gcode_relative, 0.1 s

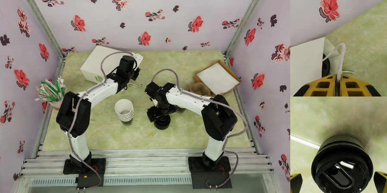R 240 -78 73, 2 2 -100, 41 -91 -1, 86. L 489 65 189, 84 -20 -51, -40 -86 -32, 3. Camera -168 8 965, 51 0 -86, -2 -100 0

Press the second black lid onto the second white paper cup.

T1 G91 G1 X-0.9 Y-1.4 Z-1.5 A-0.2 B0.1 C0.0 S85.9
T2 G91 G1 X0.0 Y0.0 Z0.0 A0.0 B0.0 C0.0 S0.0
